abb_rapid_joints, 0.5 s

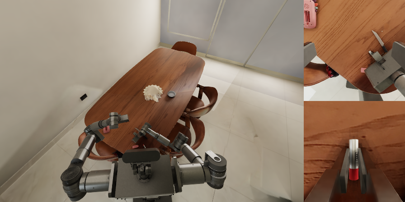R joints 146 -107 -143 -60 33 83 9, 430 117 16, 26 29 -92, 75 -66 0, 9. L joints -149 -85 152 -120 -48 130 -96, 459 214 308, 33 6 -94, 17 -99 0, 80. Camera -106 -49 1295, 62 -2 -78, -6 -100 -3
T_ROB_R: MoveAbsJ [145.9,-107.2,-143.4,-59.7,32.7,83.1,8.7], vmax, fine, tool0;
T_ROB_R: g_MoveTo 9.3;
T_ROB_L: MoveAbsJ [-149.2,-85.3,152.1,-119.7,-47.6,129.7,-96.4], vmax, fine, tool0;
T_ROB_L: g_MoveTo 79.8;

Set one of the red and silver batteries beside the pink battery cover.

T_ROB_R: MoveAbsJ [145.9,-107.1,-143.4,-59.9,32.7,83.1,8.7], vmax, fine, tool0;
T_ROB_R: g_MoveTo 31.6;
